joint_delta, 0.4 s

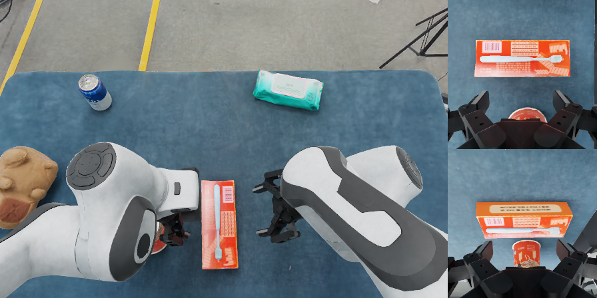R joints 10 -11 0 -157 55 135 8, 363 -86 159, -4 58 -81, -100 -7 0, 85. L joints -32 -17 11 -160 -21 149 37, 354 76 164, 2 -26 -97, -100 -6 0, 85. Camera 216 -6 859, 39 0 -92, 2 -100 1

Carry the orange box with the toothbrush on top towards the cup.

R500500499506498496504501 L505501496508508491486500
